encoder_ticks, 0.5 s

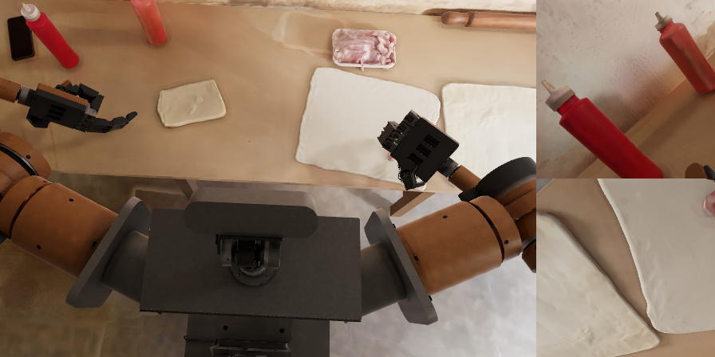R joints 75 -34 44 104 -122 -46 -59, 322 -389 66, 38 -19 -91, -89 -33 -31, 46, tips -95 -75 148, -100 -121 152, -77 -140 150, -38 -91 42, -19 -109 34. L joints -69 -53 -155 93 -109 -126 -16, 432 519 115, 93 1 -36, 1 -100 0, 151, tips -94 46 167, -184 208 115, -159 231 111, -37 91 43, -19 109 35. Camera -147 -21 1189, 30 1 -95, 5 -100 1
2897,1658,2546,3227,663,1528,1381,46,-95,-75,148,-100,-121,152,-77,-140,150,-38,-91,42,-19,-109,34,1259,1441,290,3108,807,615,1869,151,-94,46,167,-184,208,115,-159,231,111,-37,91,43,-19,109,35

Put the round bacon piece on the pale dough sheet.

3066,1514,2634,3169,902,1712,1205,45,-95,-75,148,-101,-121,152,-77,-140,150,-38,-91,42,-19,-109,35,1259,1441,290,3108,807,615,1869,151,-94,46,167,-183,207,116,-159,231,111,-37,91,43,-19,109,35
